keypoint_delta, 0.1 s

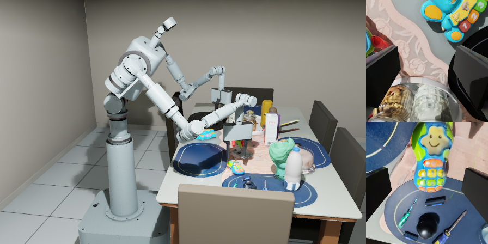R 282 747 1547, -1 100 0, 97 1 24, 85. L 252 701 2057, 1 100 0, -70 0 71, 62. Base. Camera 853, 0 34 94, 100 0 0

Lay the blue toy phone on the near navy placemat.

R496513508505499500496500500 L500500500 B500500500
